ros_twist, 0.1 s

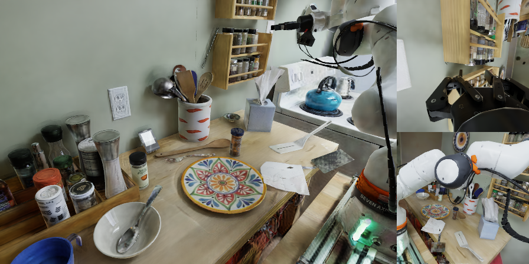R 616 -450 449, 69 71 -16, -72 70 1, 61. Camera 24 616 467, 64 -62 -46, -69 -73 3

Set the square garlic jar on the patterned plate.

twist: {linear: {x: 0.075, y: 0.094, z: -0.012}, angular: {x: 0.00, y: 0.00, z: 0.00}}
gripper: {position: 0.062}
